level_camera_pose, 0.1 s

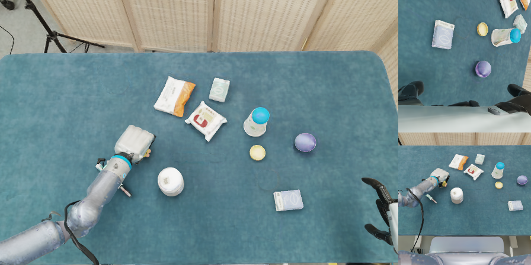R 360 631 86, -40 79 46, -22 -57 79, 102, tips -19 75 129, -32 165 125, -32 79 85, -47 75 75, -63 69 70. L -172 833 273, 0 100 0, 55 0 84, 27, tips 0 97 111, 19 124 138, 27 74 102, 42 71 88, 56 65 74. Camera 846, 0 93 37, 100 0 0
R590658271460579546478443579102t500500500i500500500m500500500r500500500l500500500 L457708318500600500555500584027t500500500i500500500m500500500r500500500l500500500

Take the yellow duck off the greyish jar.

L457708318500600500555500584054
